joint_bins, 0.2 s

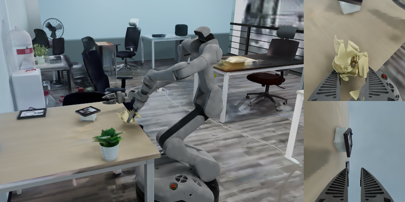R joints -78 -32 0 -72 -63 17 -24, 500 -380 94, 99 15 0, 0 0 100, 37. L joints -8 33 101 -104 -115 38 43, 367 -48 47, 34 -28 -90, -64 -77 0, 80. Base. Camera 831 1707 846, -32 -88 -34, -94 34 0

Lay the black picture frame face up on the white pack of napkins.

128 128 128 128 128 128 128 81 131 111 127 138 123 125 135 163 128 128 128
